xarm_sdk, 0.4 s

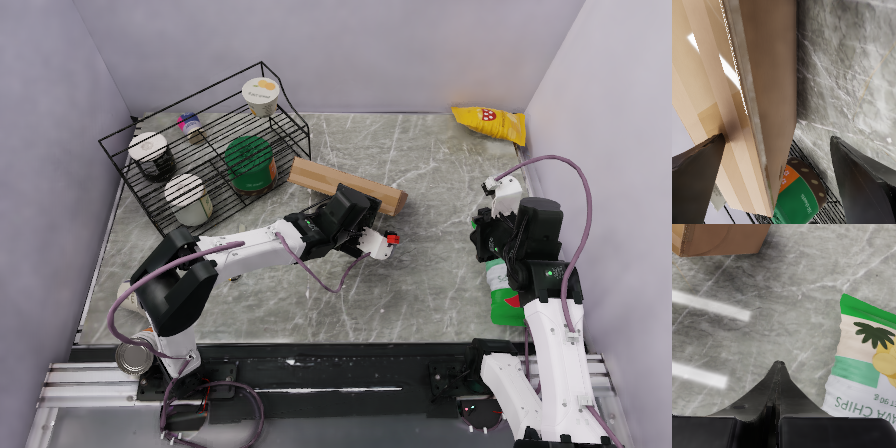R 237 -283 218, 79 21 -57, 26 -96 1, 0. L 345 -37 141, 63 -44 -64, -58 29 -76, 86. Camera -181 21 963, 51 -3 -86, -2 -100 2
right.set_servo_cartesian([236.8, -283.0, 218.0, 178.5, -54.9, 16.4])
right.set_gripper_position(0)
left.set_servo_cartesian([345.4, -36.6, 141.3, -130.1, -4.3, -121.5])
left.set_gripper_position(850)

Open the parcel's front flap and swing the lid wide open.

left.set_servo_cartesian([335.2, -29.2, 132.1, -126.2, -5.1, -124.7])
left.set_gripper_position(848)
